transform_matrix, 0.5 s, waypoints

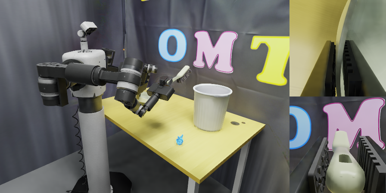R 540 -48 330, 49 75 44, 84 -55 0, 22. L 300 276 93, -23 23 -95, 46 88 11, 6. Camera 504 -1153 627, -10 93 -34, 99 10 0
right matrix: -0.239 0.837 0.493 0.540 -0.370 -0.548 0.750 -0.048 0.897 -0.003 0.441 0.330; gripper: 0.022
left matrix: -0.858 0.461 -0.229 0.300 0.411 0.881 0.233 0.276 0.309 0.106 -0.945 0.093; gripper: 0.006

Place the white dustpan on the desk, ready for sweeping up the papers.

right matrix: -0.235 0.843 0.484 0.538 -0.362 -0.538 0.761 -0.047 0.902 0.004 0.431 0.329; gripper: 0.000
left matrix: -0.780 0.613 -0.122 0.300 0.571 0.778 0.261 0.374 0.255 0.134 -0.958 0.082; gripper: 0.000
